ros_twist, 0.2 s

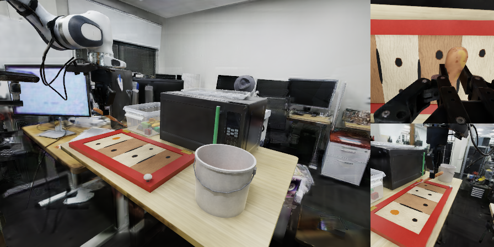R 479 92 188, -3 -3 -100, 3 100 -3, 23. Camera 74 -554 354, 81 52 -27, 55 -83 5

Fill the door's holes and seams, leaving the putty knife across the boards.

twist: {linear: {x: 0.001, y: -0.261, z: 0.062}, angular: {x: 0.00, y: 0.16, z: 0.00}}
gripper: {position: 0.000}
